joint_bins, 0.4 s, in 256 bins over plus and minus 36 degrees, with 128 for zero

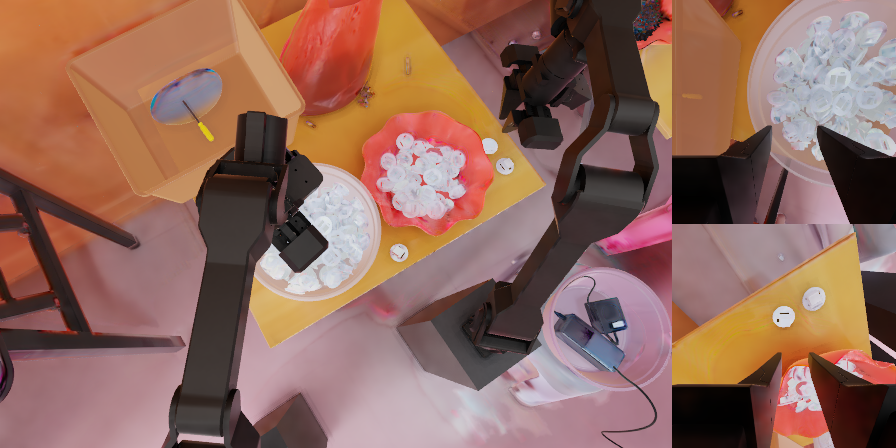R joints -43 118 103 -84 -10 77, 282 -451 99, 0 24 -97, -86 50 12, 24. L joints -38 112 105 -69 -2 43, 343 -26 154, 22 -12 -97, -96 -18 -20, 40. Camera 131 -5 796, 22 -13 -97, -54 -84 -1

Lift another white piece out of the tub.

128 128 128 128 128 128 73 99 160 152 108 127 165 123
